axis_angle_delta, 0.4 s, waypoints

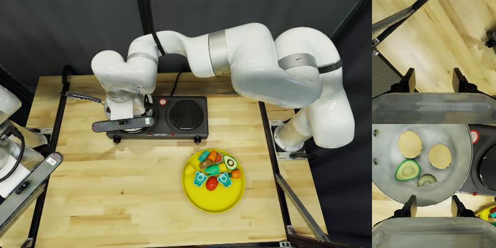R 43 83 187, 0 -1 -100, 7 -100 1, 59. L -171 308 285, 0 0 -100, 80 -60 0, 59. Camera -299 -82 886, 40 -2 -91, -4 -100 1

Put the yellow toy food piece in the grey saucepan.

right position: -4.5 -5.7 -1.4; rotation: 0.00 0.00 -1.00 38.1; gripper: 5.9
left position: 0.0 0.0 0.0; rotation: 0.00 -0.14 0.99 0.1; gripper: 6.0
